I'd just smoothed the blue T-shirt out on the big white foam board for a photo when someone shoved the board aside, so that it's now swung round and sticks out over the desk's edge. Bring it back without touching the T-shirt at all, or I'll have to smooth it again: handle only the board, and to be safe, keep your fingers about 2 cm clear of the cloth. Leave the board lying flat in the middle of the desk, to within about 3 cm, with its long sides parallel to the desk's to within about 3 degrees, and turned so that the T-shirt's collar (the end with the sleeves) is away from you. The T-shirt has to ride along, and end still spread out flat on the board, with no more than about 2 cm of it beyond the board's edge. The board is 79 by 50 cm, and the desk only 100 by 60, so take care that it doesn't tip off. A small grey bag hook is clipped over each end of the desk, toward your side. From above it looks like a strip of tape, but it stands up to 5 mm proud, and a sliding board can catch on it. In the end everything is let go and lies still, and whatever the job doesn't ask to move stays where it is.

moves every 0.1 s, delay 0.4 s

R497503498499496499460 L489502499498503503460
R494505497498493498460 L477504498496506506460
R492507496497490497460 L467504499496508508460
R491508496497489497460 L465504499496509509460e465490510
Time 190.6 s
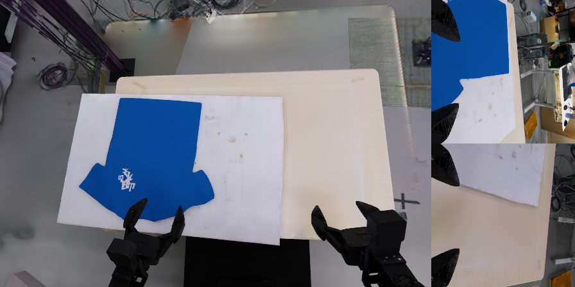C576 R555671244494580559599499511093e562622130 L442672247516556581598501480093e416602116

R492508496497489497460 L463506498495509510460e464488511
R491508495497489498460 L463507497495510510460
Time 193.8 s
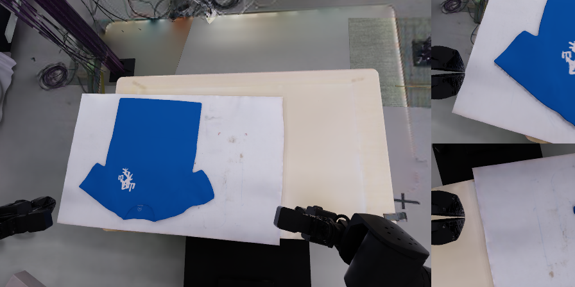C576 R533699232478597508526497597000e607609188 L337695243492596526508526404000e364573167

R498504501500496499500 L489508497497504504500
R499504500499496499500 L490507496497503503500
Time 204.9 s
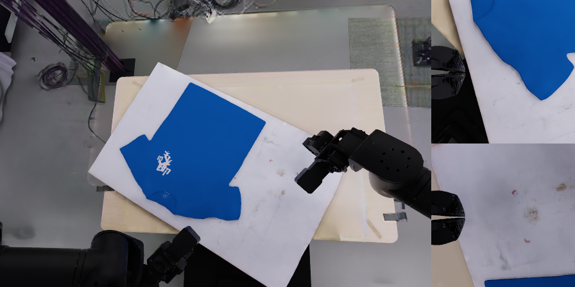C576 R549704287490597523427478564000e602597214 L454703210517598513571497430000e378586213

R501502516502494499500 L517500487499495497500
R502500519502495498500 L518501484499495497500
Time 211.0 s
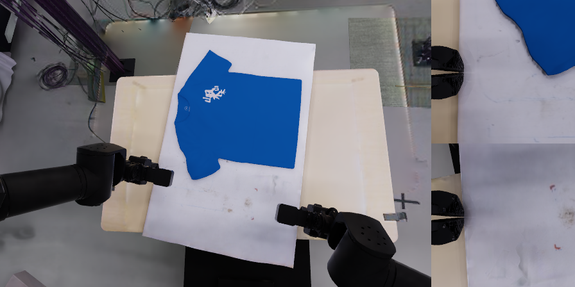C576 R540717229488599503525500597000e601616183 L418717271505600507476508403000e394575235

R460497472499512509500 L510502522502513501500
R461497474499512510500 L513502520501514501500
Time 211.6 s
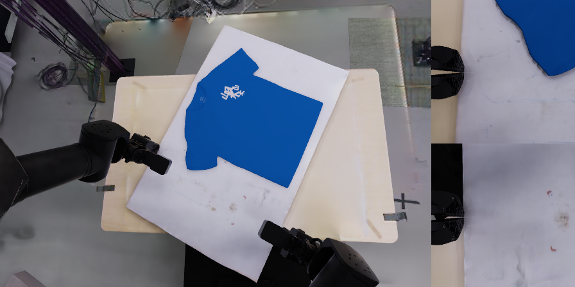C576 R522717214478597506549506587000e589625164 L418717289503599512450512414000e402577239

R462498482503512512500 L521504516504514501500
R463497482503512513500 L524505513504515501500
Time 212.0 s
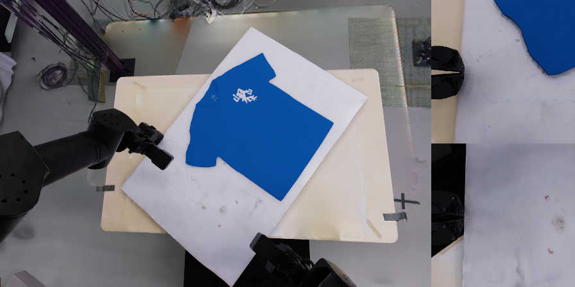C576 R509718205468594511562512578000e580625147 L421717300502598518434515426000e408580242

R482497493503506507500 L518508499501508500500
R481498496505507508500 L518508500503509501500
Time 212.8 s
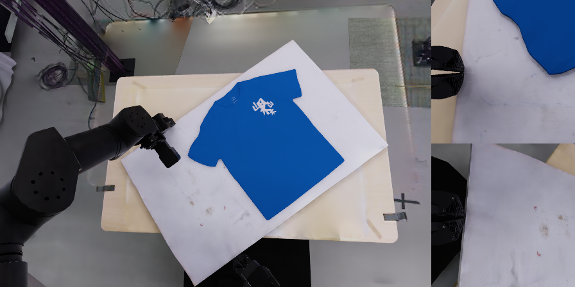C576 R488718197450581530574521564000e571618127 L430717312503595532416520450000e417584244

R493498501503502503500 L511508491499504500500
R493498501502502503500 L511507491499504500500
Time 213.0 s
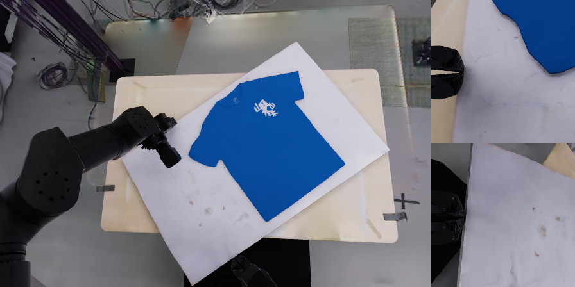C576 R486718196449579533574522563000e570617126 L432717313504594533414520453000e418584244

R492497500502502503500 L512507491499503499500
R493497500502502503500 L511508491499503499500
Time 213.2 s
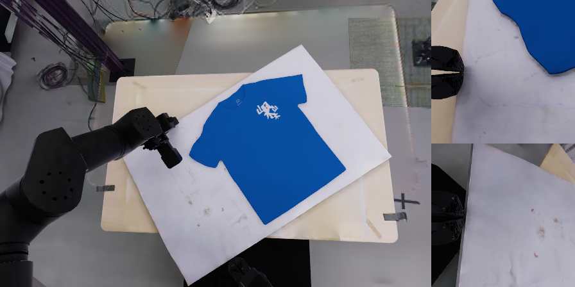C576 R484718195447577535575523562000e571617126 L433717314505594535413521456000e419584244

R494497500502501502500e503501503 L511508491499503499500
R496497502e503502504 L509507490
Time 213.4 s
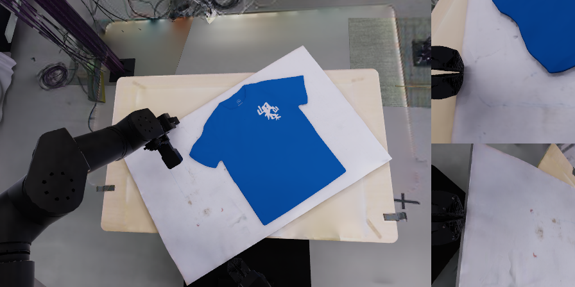C576 R483718195446576537575523562000e571617125 L434717315505593536412521458000e420585244

R498497503 L507507489
R498497504 L506506489
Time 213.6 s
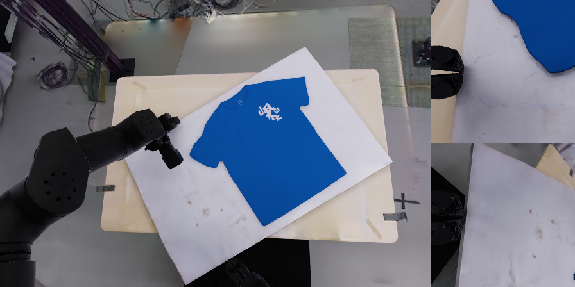C576 R482718195445575538575524561000e570616125 L435717315505593537411521459000e420585244

R498497504 L506506489
R498497505 L506506489
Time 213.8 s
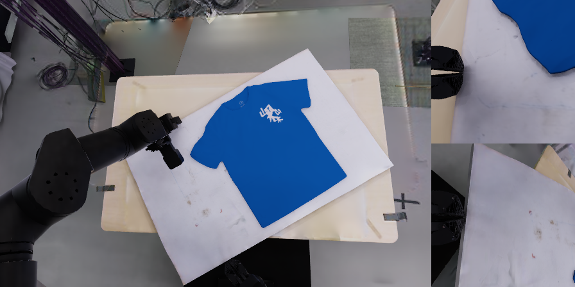C576 R481718194445574539576524561000e571616125 L436718315506593537411521460000e420585244

R499497505 L506506489
R499497505 L506506489
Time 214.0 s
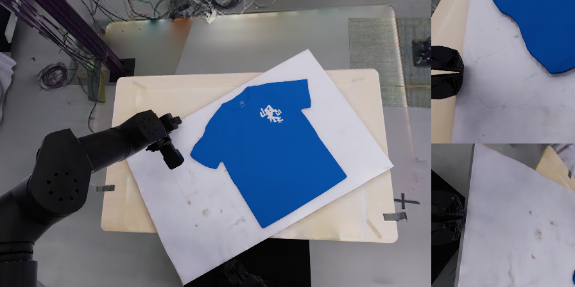C576 R481718194445574539575524561000e571616126 L436718315506593538411522460000e420585244

R499497504 L505506489497501499500
R503497497 L501503497497501499500
R507497490 L497499504
R516492493 L495489508
R524488498 L494478511
R526483509500497497500 L494470506500496500500
R525482513501493495500 L495470498499492499500
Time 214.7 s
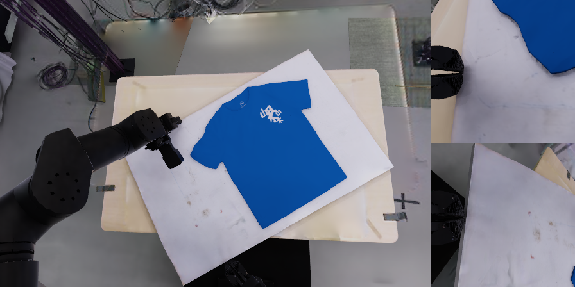C576 R481717193445573540575524561000e572616125 L436718315507593536411521461000e421585244

R523480518502492494500 L497476487498490497500
R524481519502492493500 L497481481498491497500
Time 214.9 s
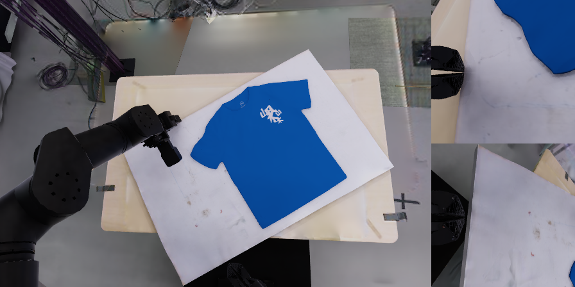C576 R485715192444573540575524561000e575614124 L435715316507594535410521461000e420584245

R524483521503493494500 L495489475498491498500
R527486522503492494500 L495494475498490498500
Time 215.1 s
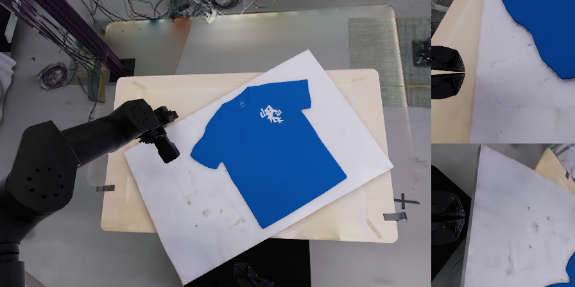C576 R490711194445574538574522564000e579612124 L434710317506594535412521457000e418579246

R529492521502492493500 L496498473497490497500
R529494524503492493500 L496498475498491497500
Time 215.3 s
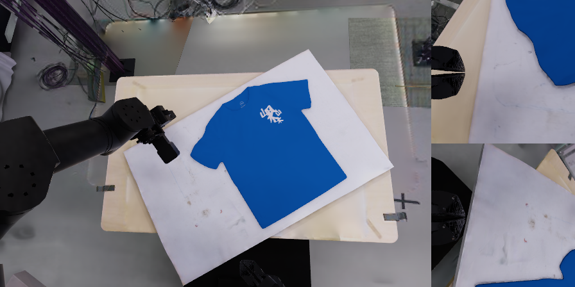C576 R494708197446577536571518568000e584611126 L433705314505594534416522451000e414573246

R528497523502492493500 L495499476498491498500
R529499523502492493500 L496499476498491498500
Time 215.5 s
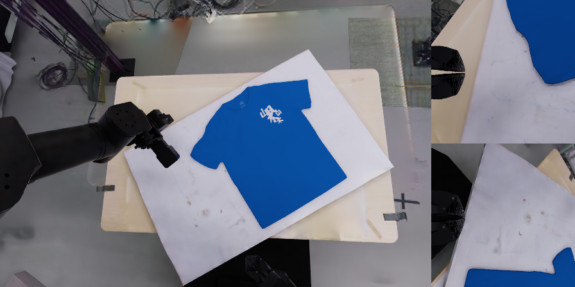C576 R499704201448578534568514572000e588611129 L432703310504594533420523445000e410570245

R529500524503492494500 L496499477498490498500
R531501524502492493500 L496499478498490497500
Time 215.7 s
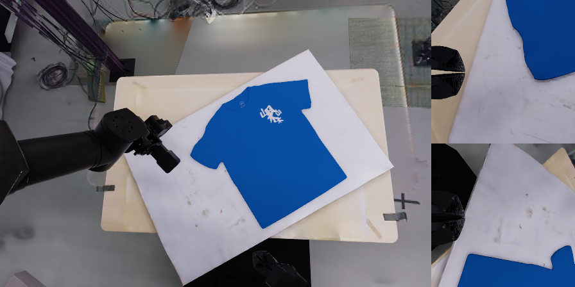C576 R505703205449580532564510576000e592611132 L431703304504595532424523439000e407568243

R531502523502493493500 L497499479498491497500
R530500525503493493500 L496499479498491498500
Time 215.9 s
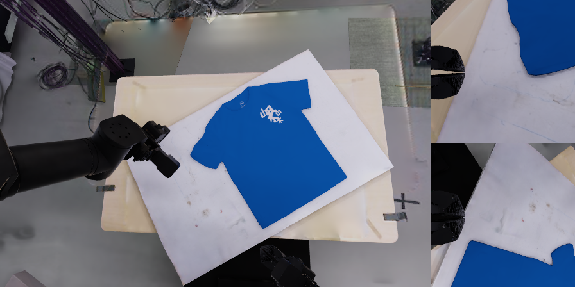C576 R510702209451582530560507580000e596611137 L430703300503595531429523434000e404567242

R530501523502492493500 L497499480498491498500
R531501523502492493500 L497499480498490497500
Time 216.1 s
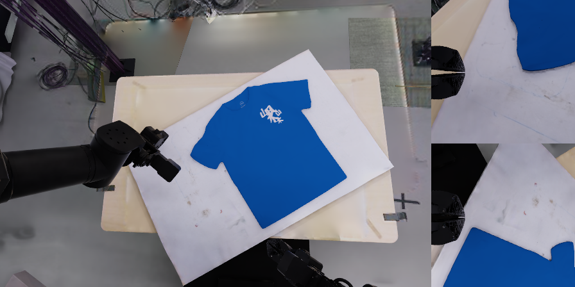C576 R516702213453583528555503583000e599611141 L429703295502596529434523429000e401566241

R532502523502493492500 L497498481498490497500e485502488
R531502523502493492500 L497498480498491497500
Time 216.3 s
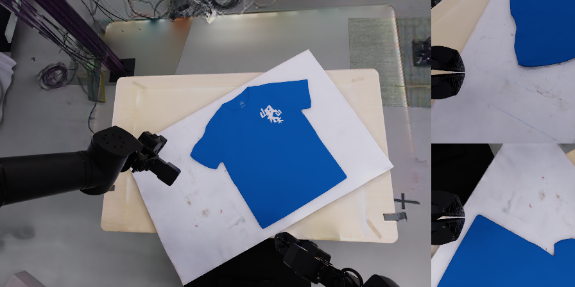C576 R521702217455585527551500586000e603610146 L428703291502596528439523424000e399566239

R531502522502492493500 L497500479498491497500
R531501523502492493500 L497500479498490498500
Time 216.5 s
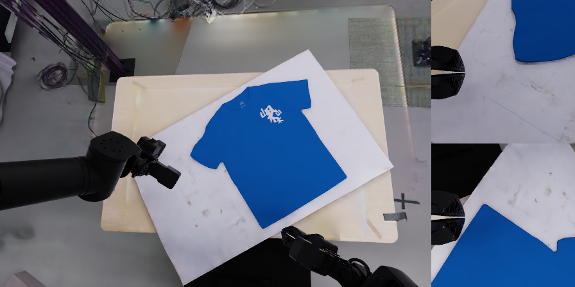C576 R527702221457587525546497589000e606609150 L427703286502596526445523420000e396566238

R532502523502492493500 L497500479498490498500
R530501522502492493500 L498500480498491497500
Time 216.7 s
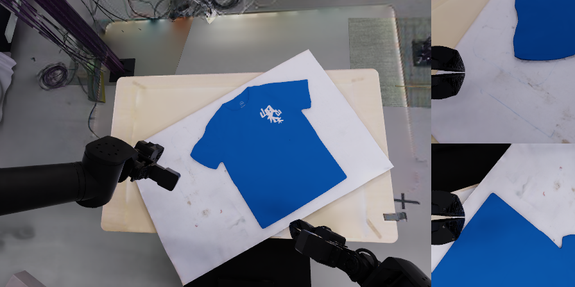C576 R533702226460588524541493591000e609607154 L426703283502597525451523416000e394566236

R532502522502493492500 L496500479498491497500
R530501522502493493500 L496500480498490498500
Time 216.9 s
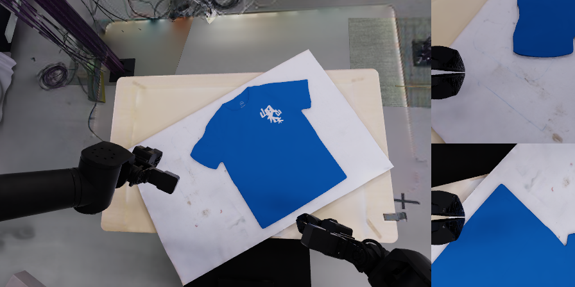C576 R539702230463590523535491593000e611605158 L425703279502597524457522412000e391567234

R530501522502493493500 L497500479498490498500
R531501522502493493500 L498500480498491497500
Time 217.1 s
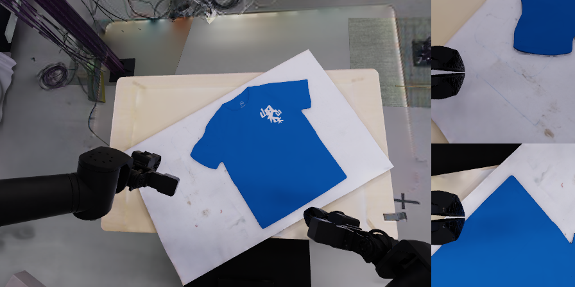C576 R544702234465591522528488595000e613603162 L424703275501597523464522409000e389567232

R531501522501493493500 L497500479498491497500
R532502522501493493500 L496500480498490498500
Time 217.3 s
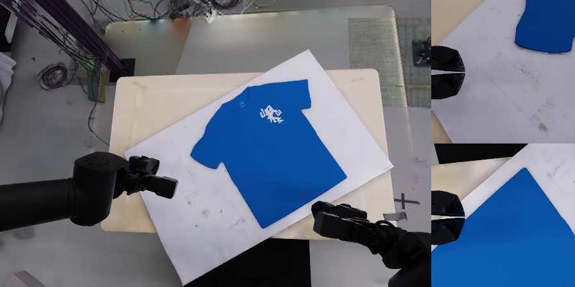C576 R550702239468592522522485596000e615602165 L423703271502598522470521407000e387567230

R532501523502493493500 L497500479498490498500
R532501522502493493500 L497500479498491498500
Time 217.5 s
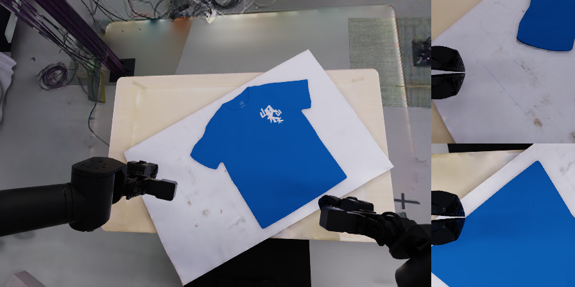C576 R556703243471593521516483597000e616600168 L423703267502598520477520405000e385568228

R532501522502493493500 L496500478497491497500
R532501522502493493500 L496500479498490497500
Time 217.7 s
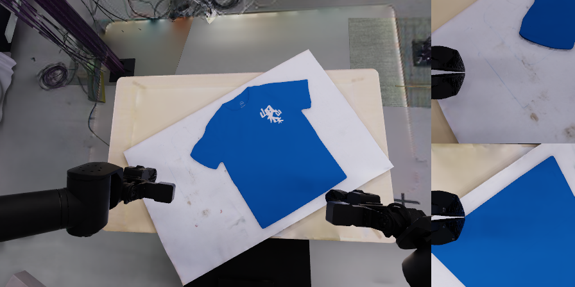C576 R561703247474594520510482598000e617599171 L422703263502598519484519403000e383568226

R532501522502493492500 L496500479498490498500
R532501522502493492500 L497500478498491498500
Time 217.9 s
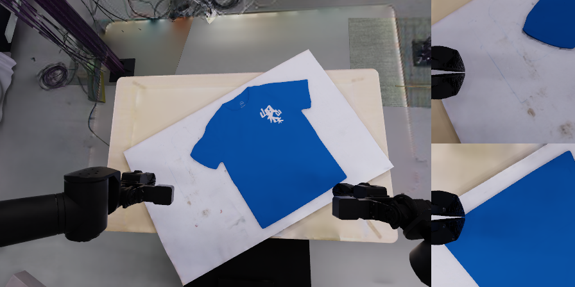C576 R567703251477595520504480598000e618598173 L421703259502598518491518402000e381569224

R531501522501493493500 L497500479498491498500
R531501523501493494500 L496501478498490498500
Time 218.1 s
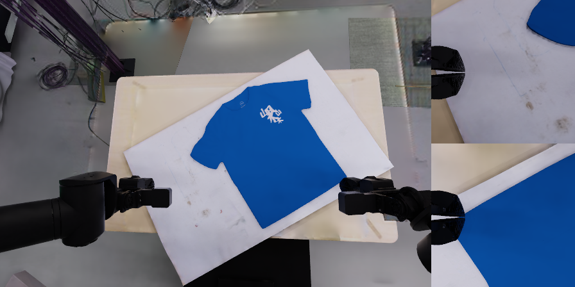C576 R573703255480596520497479598000e618597175 L420703255503599516498516401000e379569221

R530501524502494494500 L496501478498490497500
R531502522502494493500 L496501477497491497500
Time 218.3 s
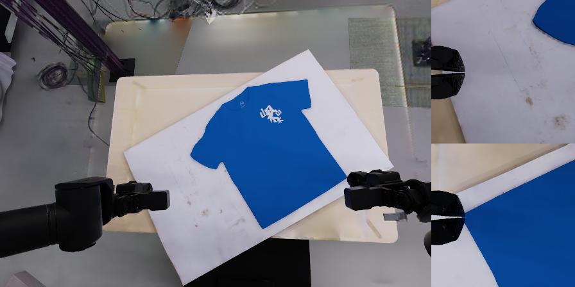C576 R579703260484597521490478597000e618596177 L419703251503599515505515401000e377570218

R529503521502493493500 L496501477498491498500
R530502522502493493500 L497501478498491498500
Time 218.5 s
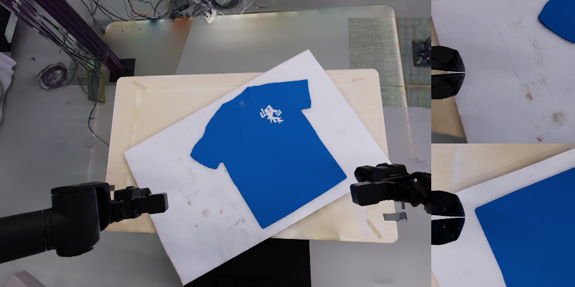C576 R585703264487597520483478596000e618596180 L418703247504599514512513402000e375570215

R530502523502494494500 L496501476497490497500
R530502523502494494500 L496501478498490497500
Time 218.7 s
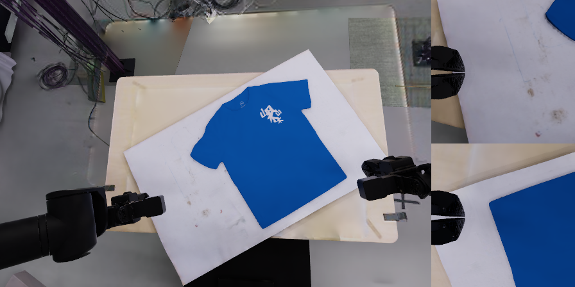C576 R591703268490597521477477595000e618597182 L417704242505599513519511403000e373571212

R519501514501497496500 L498501486499494499500
R516500512501498497500 L499501487499496499500
